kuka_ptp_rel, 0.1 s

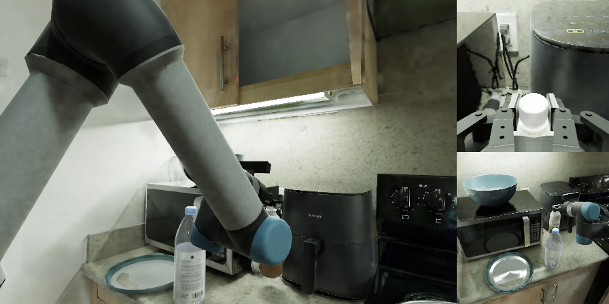R joints -205 -66 119 -211 -74 -6, 690 -100 250, 92 -13 -36, -14 -99 0, 27. Camera -25 -314 368, 89 45 5, 45 -89 1

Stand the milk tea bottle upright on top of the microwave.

PTP_REL {A1 0.18, A2 -0.48, A3 -0.12, A4 0.60, A5 -0.16, A6 0.07}
GRIP(0.0)
